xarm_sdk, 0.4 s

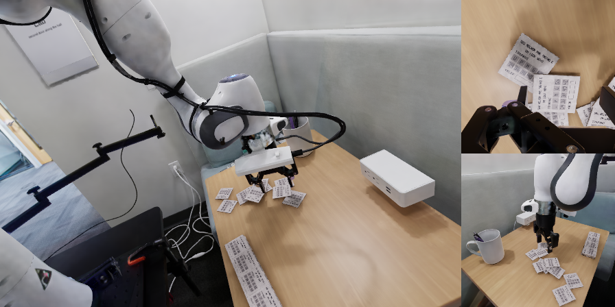R 525 150 36, 2 1 -100, -89 46 -1, 77. Camera 379 -370 503, 11 87 -49, 87 -32 -37
arm.set_servo_cartesian([525.4, 149.6, 35.6, -179.3, 1.1, -117.2])
arm.set_gripper_position(748)

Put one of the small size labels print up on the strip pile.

arm.set_servo_cartesian([532.7, 154.0, 11.4, -180.2, 0.2, -119.2])
arm.set_gripper_position(743)
